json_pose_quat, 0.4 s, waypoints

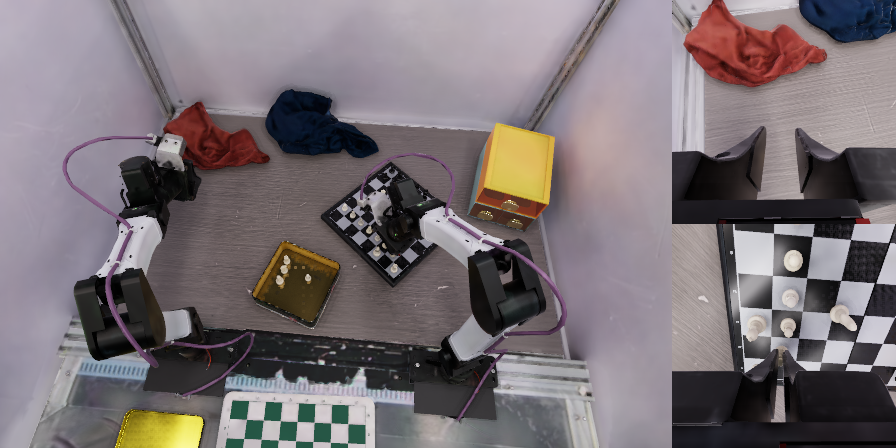R 279 -152 46, 23 29 -93, 78 -63 -1, 7. L 372 362 166, 90 -13 -41, -15 -99 0, 32. Camera -195 -34 991, 49 3 -87, 8 -100 1
{"right": {"position": [0.279, -0.152, 0.046], "rotation": [0.085, -0.886, -0.423, -0.170], "gripper": 0.007}, "left": {"position": [0.372, 0.362, 0.166], "rotation": [0.038, 0.837, -0.062, 0.542], "gripper": 0.032}}

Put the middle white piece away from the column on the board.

{"right": {"position": [0.281, -0.154, 0.046], "rotation": [0.078, -0.887, -0.421, -0.172], "gripper": 0.000}, "left": {"position": [0.372, 0.362, 0.165], "rotation": [0.038, 0.837, -0.063, 0.543]}}
